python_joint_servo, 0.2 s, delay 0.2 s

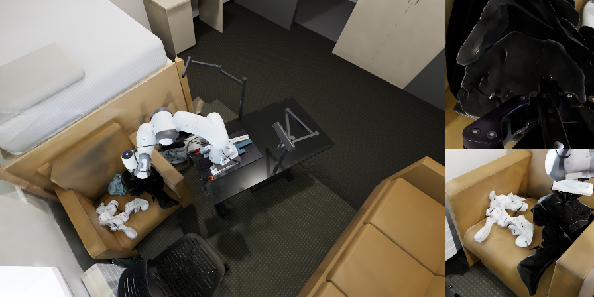R joints -11 49 -3 -110 8 168 21, 612 -164 195, 14 -5 -99, 67 74 6, 9. Camera 300 683 1691, -22 -45 -86, -90 44 0
arm.servo_j([-0.196, 0.850, -0.050, -1.923, 0.132, 2.928, 0.371])
arm.gripper.move(0.009)

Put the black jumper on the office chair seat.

arm.servo_j([-0.139, 0.553, -0.064, -2.125, 0.091, 2.825, 0.345])
arm.gripper.move(0.000)
